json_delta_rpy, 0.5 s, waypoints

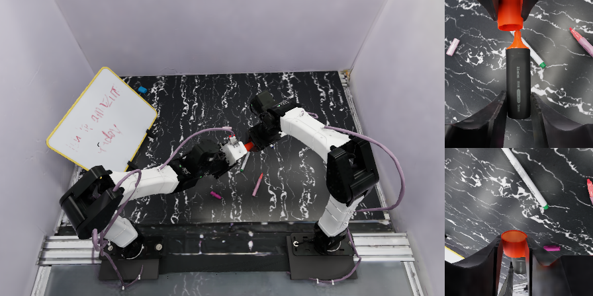R 320 -87 120, 24 11 -96, -83 -49 -26, 25. L 263 -2 114, 54 -66 -52, -84 -48 -26, 25. Camera -192 24 970, 51 -1 -86, -1 -100 0

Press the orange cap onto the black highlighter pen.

{"right": {"position": {"x": -5.3, "y": 2.5, "z": -11.7}, "rotation": {"roll": -0.3, "pitch": 0.3, "yaw": 0.0}, "grip": 0.00}, "left": {"position": {"x": 0.8, "y": -0.9, "z": 2.4}, "rotation": {"roll": -0.5, "pitch": -0.7, "yaw": -0.1}, "grip": 0.00}}
